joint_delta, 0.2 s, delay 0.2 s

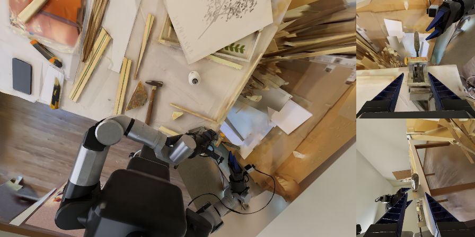R joints 23 -37 -27 -55 -141 93 -119, 183 -415 37, 83 55 -12, -14 0 -99, 47. L joints -79 19 -78 -99 -122 -43 -103, 240 -246 66, -1 -71 -70, -100 3 -1, 69. Camera 571 96 769, -38 -17 -91, 39 -92 1

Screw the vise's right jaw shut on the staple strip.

R500500500500500500500501 L541502499506467558512501
